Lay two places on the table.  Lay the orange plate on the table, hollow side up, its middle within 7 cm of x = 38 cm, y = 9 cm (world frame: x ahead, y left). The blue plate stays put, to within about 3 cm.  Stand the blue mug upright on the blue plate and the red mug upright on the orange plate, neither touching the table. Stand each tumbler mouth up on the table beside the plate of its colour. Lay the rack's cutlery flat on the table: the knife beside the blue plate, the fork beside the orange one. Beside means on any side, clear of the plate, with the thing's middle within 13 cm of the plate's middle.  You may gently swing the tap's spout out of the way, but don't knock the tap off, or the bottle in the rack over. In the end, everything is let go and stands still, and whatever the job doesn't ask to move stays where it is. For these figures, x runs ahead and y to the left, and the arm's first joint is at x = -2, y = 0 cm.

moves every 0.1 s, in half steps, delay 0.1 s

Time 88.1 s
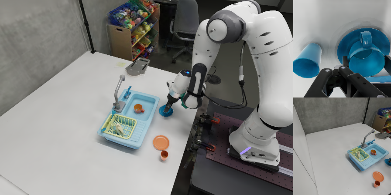C547 R533718426478597509459500409072e576558397

R498498496
R496496498
R498498500
R500498500
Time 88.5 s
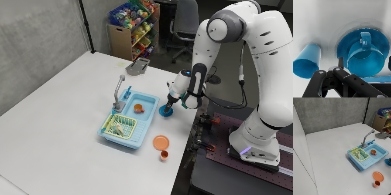C547 R533718426478597509459500409076e576558397

hold
R500482500
R500466500
R500434500
R502406498
R496382496
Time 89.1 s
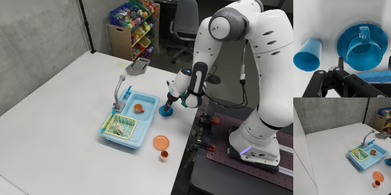C547 R531713426477597510459500409076e580553395

R492366494496502494500
R458364488494506488505
R428370484492512482505
R388402478490518478508
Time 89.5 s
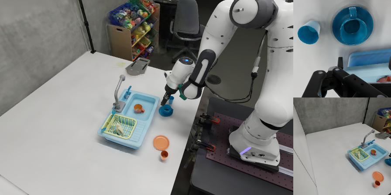C547 R524695425479598508458499409082e588543389

R354432478488522474500
R342482480486522474507
R340524484486522476500
R364560494488520480500
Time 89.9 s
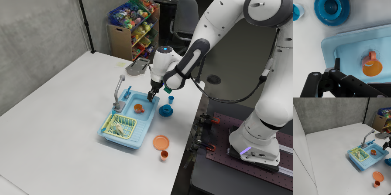C547 R503684419491600504451499413088e585541383

R386582504490520482500
R420582516494516484500
R440570522496514488500
R462546524498510490500
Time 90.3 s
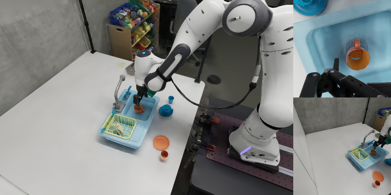C547 R489693416497600499446498416088e575549386

R478526524500508492500
R488514522502506494500
R494508520502506494500
R496506518502506494500
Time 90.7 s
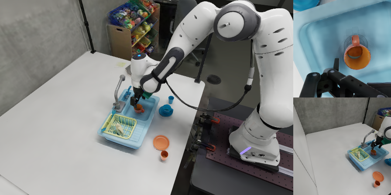C547 R487696417498600499445498417088e572554388

R498506516502506494500
R496506514502504496500
R496506508
R498506506
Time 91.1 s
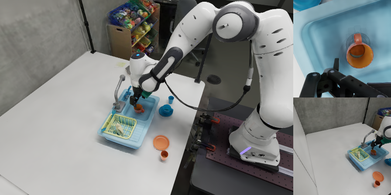C547 R487696419500600499443499418088e571555388

R500504504
hold
hold
hold
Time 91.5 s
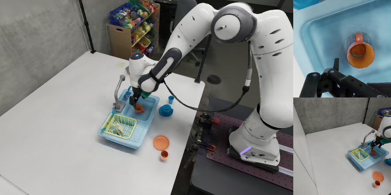C547 R486697419500600499443499418088e570555389

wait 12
R494512502
R484526506
R482552508
R482578508
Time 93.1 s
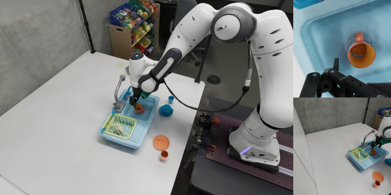C547 R486698419500600500443500418088e570557389

R482584506
R480580504
R480566504
R480550506
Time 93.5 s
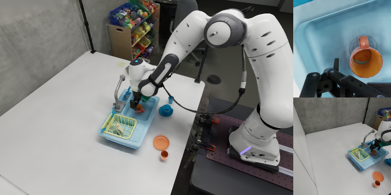C547 R487708419502600499443500418088e567562391

R480534506
R480522506
R482516506
R484514506
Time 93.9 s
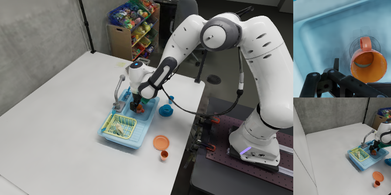C547 R486710420501600499443500418088e565565392

R488514504
R492510502
R496508500502500500460
R498502500500500500460
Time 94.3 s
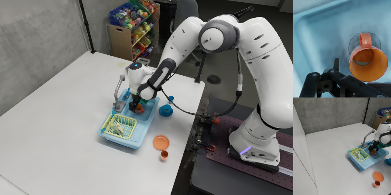C547 R484712420500600500443500418086e564566392

R500500500500500500460
R500498500500500500460
R502498500500500500460
R502498500500500500460
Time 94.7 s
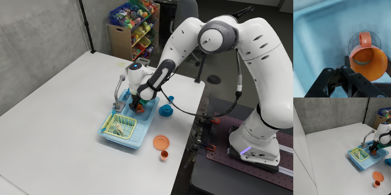C547 R484712420500600500443500418059e564567392

R502498500500500500460
R502498500500500500460
R502482500
R502466498
R502432498
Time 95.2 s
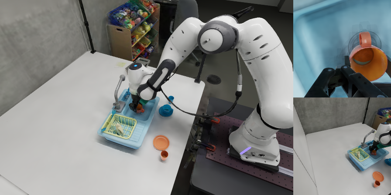C547 R484712420500600500443500418058e564566391

R504402498
R514376490
R524362482496502496490
R546376462494502494490
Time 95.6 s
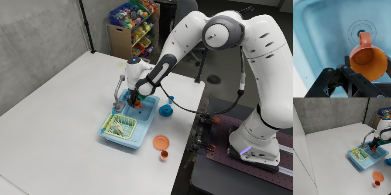C547 R480699423498600503443501418058e567559389

R566394448494500494490
R594428422494500496490
R614454404494500496490
R634472380494502496490
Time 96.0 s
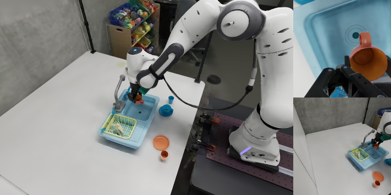C547 R487687416500600502443501418058e574548383

R644480366494504498490
R646486356496506500490
R646490352498506500490
R638502350500508500490
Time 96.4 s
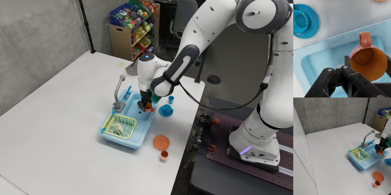C547 R503687397500600500442500419058e581540376

R630512348500508500490
R604534362500506500490
R584552378502506500490
R554576410
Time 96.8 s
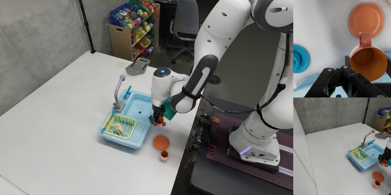C547 R517693376500600500439500421058e582536368

R530594434
R514602458
R506606472498504498490
R500598488
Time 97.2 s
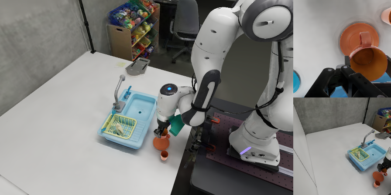C547 R521705366500600500438500421058e573541366

R494590496
R494574500
R496558502
R496544502
